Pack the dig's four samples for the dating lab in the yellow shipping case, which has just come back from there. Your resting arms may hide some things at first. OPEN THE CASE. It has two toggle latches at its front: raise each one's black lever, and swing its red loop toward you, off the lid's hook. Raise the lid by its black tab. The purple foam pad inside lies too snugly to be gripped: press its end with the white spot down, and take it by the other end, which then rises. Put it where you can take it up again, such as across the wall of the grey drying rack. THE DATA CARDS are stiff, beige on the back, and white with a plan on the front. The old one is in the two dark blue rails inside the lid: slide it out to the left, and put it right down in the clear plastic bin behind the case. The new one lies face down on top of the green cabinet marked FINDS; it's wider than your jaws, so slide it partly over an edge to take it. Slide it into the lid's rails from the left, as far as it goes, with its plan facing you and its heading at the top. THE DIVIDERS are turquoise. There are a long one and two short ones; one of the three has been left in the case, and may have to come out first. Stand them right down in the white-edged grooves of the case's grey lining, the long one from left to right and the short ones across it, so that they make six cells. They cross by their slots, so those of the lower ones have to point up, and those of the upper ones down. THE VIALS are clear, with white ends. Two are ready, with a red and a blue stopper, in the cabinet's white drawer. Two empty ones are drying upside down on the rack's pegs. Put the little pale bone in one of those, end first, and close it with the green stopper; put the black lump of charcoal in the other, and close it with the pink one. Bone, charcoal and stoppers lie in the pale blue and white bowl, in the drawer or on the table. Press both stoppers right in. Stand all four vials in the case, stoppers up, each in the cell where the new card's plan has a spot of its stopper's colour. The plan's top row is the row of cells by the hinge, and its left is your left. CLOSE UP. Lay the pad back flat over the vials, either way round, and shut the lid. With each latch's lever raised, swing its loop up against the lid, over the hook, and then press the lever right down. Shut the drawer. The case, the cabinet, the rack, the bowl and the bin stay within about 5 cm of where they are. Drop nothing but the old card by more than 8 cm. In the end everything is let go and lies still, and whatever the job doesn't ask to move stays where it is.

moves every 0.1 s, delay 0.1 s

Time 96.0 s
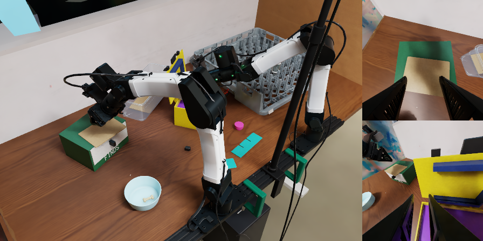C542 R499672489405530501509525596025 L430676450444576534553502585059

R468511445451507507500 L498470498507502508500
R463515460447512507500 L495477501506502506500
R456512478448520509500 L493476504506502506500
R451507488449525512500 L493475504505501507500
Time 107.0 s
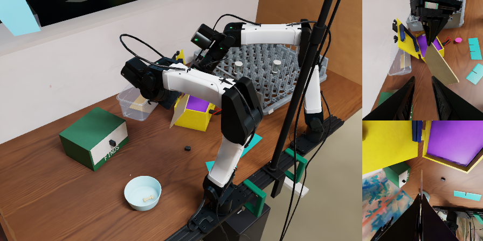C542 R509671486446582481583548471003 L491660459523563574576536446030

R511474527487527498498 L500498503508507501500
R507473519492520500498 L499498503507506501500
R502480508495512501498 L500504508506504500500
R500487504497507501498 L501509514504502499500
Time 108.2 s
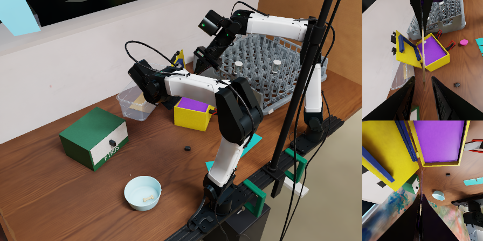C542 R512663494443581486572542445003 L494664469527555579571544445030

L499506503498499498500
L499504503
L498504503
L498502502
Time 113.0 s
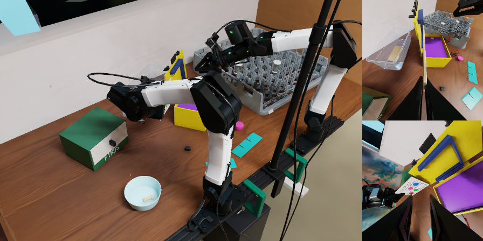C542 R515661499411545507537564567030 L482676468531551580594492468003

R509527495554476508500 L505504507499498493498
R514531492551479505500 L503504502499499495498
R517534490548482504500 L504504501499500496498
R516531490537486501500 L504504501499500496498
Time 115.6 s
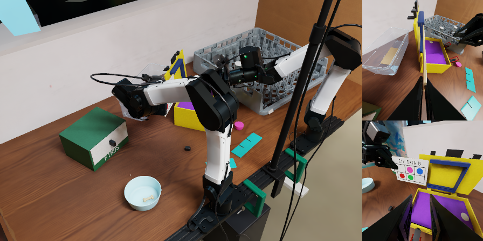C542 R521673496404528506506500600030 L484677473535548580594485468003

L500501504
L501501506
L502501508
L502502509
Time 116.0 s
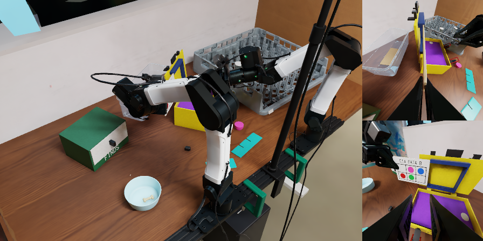C542 R521673496404528506506500600030 L485677474535548581594485468003

L502502509
L502501509
L501500506
L500500503
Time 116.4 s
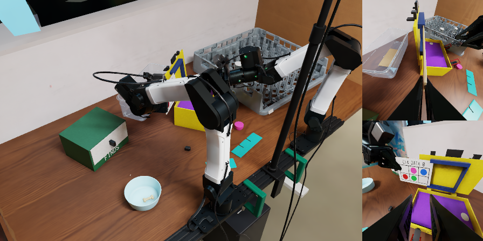C542 R521673496404528506506500600030 L486678477535548580594484469003

hold
hold
hold
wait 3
R498501506500502500470
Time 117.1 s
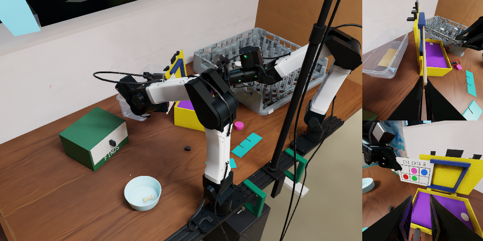C542 R521673496404528506506500600030 L486678477535548580594484469003

R496502513500503499470
R491506531499507498491
R484509545499509496500
R478510557499512495500
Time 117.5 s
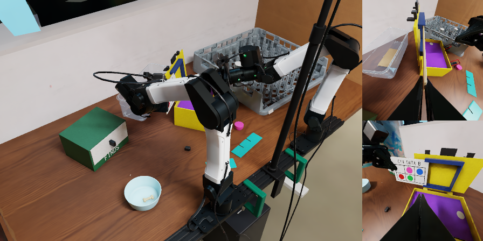C542 R520675503405529511512500599000 L486678477535548580594484469003

R477508560499512495500
R477510563499513495500 L501499507
R478511564500513495500 L503499514
R476512551500511496500 L505499519
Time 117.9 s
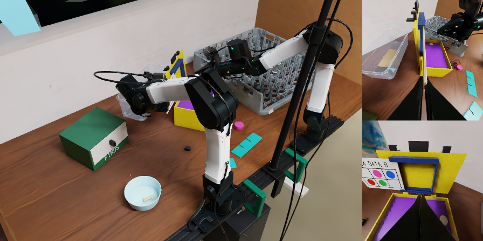C542 R513677523409534523525501597000 L486678479535548580594485468003

R474512537500508497500 L506499521
R473512521500504497500 L506498523
R473512513500503498500 L506498523
R481509507 L506498523
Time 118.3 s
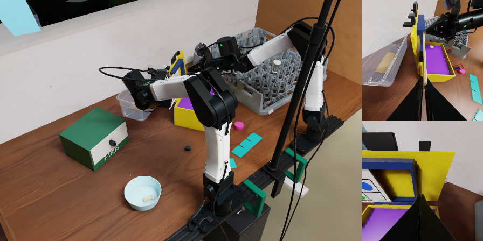C542 R507680533411536529531500595000 L489678487535548581593485468003

R488507504 L506498523
R491504501 L506498524
R490502500 L506498523
R490502500 L504498520
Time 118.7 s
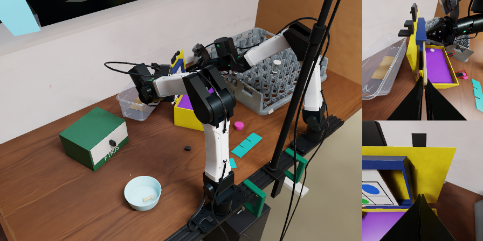C542 R506682534412537530532500595000 L491678494535548580594485468003

R490502500 L503498516
R493503500 L503498514
R497503500 L502498514
R499502500 L501498510
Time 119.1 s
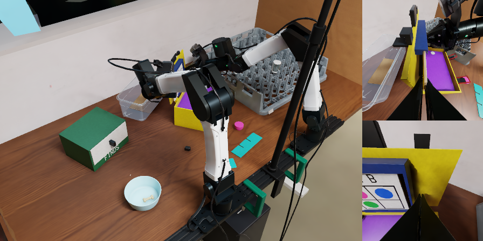C542 R504682534412536530532499595000 L493678499535548580594484468003

L500498506
L500498505
L500498504
L500498504
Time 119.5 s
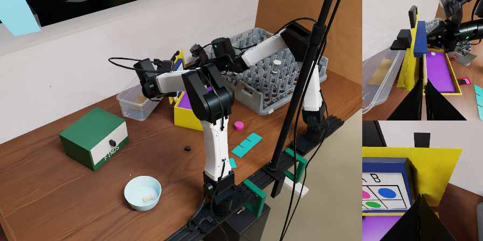C542 R504682534412537530532500595000 L493678499535548580594484469003

L500498504
L500498504
L500498503
L500498502
L500498501
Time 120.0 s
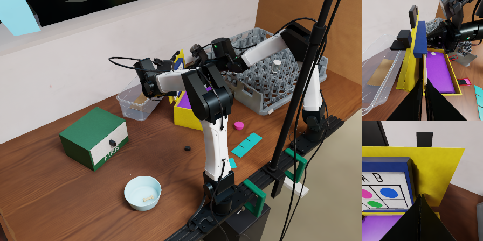C542 R504682534412537530532500595000 L493678500535548580594484469003

L500498501
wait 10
R506498499 L499499500501501500514
R512495498 L499499500501501500509
R522496499497501496500 L497496493501501500505
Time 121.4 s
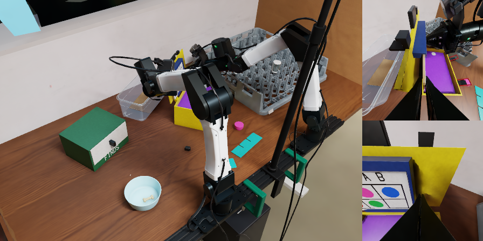C542 R504682534412537530532500595000 L493677500535549580594484469013

R531496500494502492500 L493496485
R534497505491504482500 L491493473
R534499511490505473500 L489490463
R524489517493504470500 L495489460500494495535
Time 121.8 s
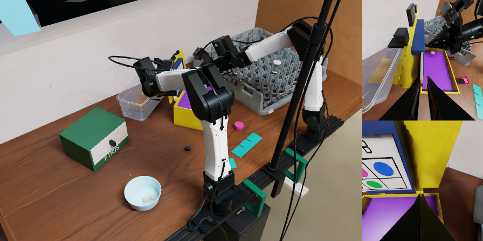C542 R515691531428565523536507593000 L491677496535550579594482470011

R516480524498504469500 L507493464497488492535
R522498515497499467500 L519506473492478481517
R532518504494495465500 L521517482487468473500
R523531501496493475500 L521526486485461465500
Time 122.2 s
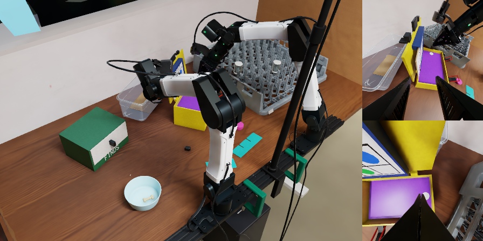C542 R524689532461591513538504592000 L495672490527546585595474484045

R508533506500493487500 L518530485485457460500
R501528507502495495500 L514530483489455457500
R498522506502496498500 L513530483492455455500
R500514504502497499500 L517532482495458452500
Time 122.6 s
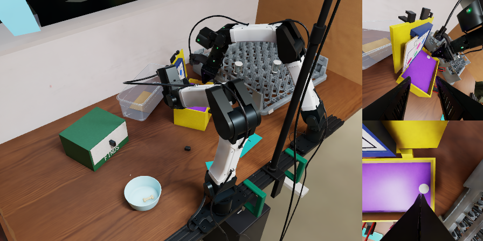C542 R524697533469595510534501594000 L504675489513543589579441516045

R504512501500498498500 L519533481498460451500
R506511501 L523535479501463450500
R506510501 L526536478503465449500
R505510500 L512534486499473462500
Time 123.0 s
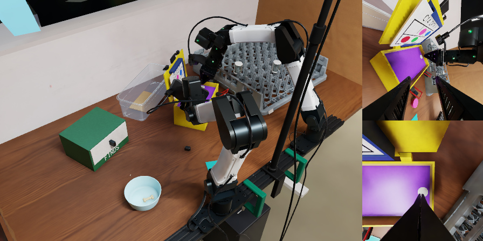C542 R524697533469595511534500594000 L517679487505532595538412528045

R505510500 L496532495496480475500
R505509500 L487525498495486488500
R504506501 L489525494494491494500
R503503501 L492518492495493498500
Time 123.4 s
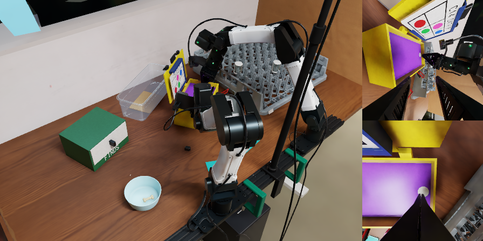C542 R525700533471595510532500595000 L518683488500532595514406532045

R502501502 L492516491496495500500
R501500502 L493516491496496500500
R500499502 L493516491496496500500
R500499501 L494516491496497500500
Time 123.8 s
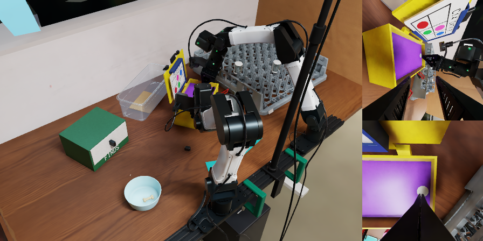C542 R525700533471595510532500595000 L518684488498533595513406533045

L496513493497498500500
L498507496
L498504498
L498501499
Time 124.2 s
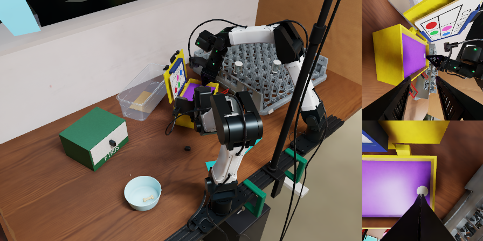C542 R525700533471595510532500595000 L517687487497535594513407535045

L498501499
hold
hold
hold
hold
